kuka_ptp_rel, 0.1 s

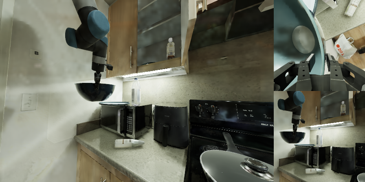R joints -191 -75 137 -162 -66 27, 471 150 430, 24 38 -89, -53 -72 -45, 26. Camera 72 -346 370, 90 44 6, 44 -90 1

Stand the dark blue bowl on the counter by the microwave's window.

PTP_REL {A1 -2.15, A2 1.04, A3 1.35, A4 1.79, A5 0.36, A6 -9.04}
GRIP(0.0)
